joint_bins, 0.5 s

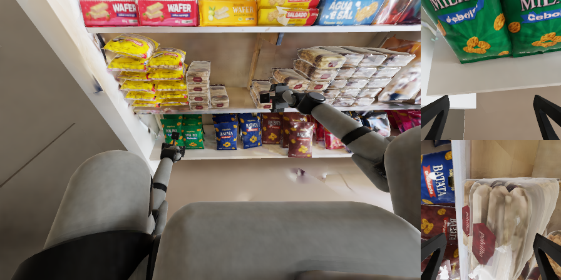R joints -28 48 -19 -102 -36 12 -43, 694 -271 78, 80 11 -59, 59 8 80, 90. L joints 5 16 0 -96 0 40 0, 590 290 -206, 73 15 -66, -2 -97 -24, 89. Torso joints 478. Base. Camera 63 59 415, 70 0 -72, 0 -100 0

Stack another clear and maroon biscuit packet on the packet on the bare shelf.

142 146 131 103 136 138 136 254 128 128 128 128 128 128 128 253 128 128 128 128
